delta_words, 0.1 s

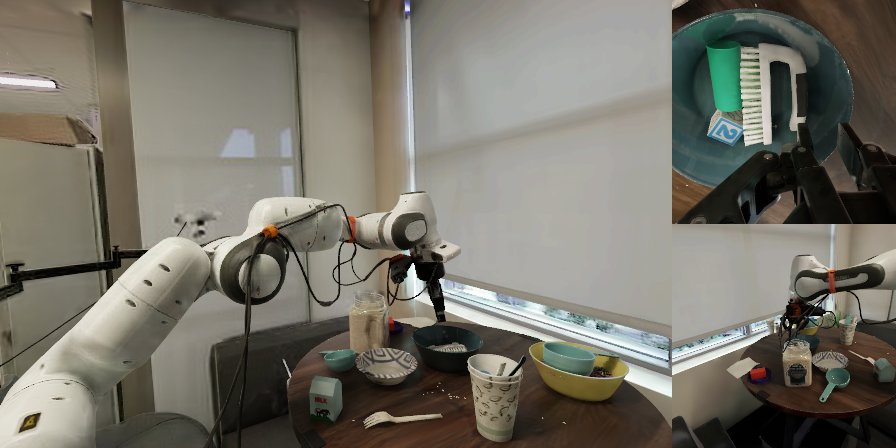R 274 305 882, 21 97 11, 15 -14 98, 26. Camera 416, 0 5 100, 100 4 0

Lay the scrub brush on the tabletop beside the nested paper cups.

R right 5 down 11 near 3 tipaway 1 ccw 1 tipleft 2 close 1
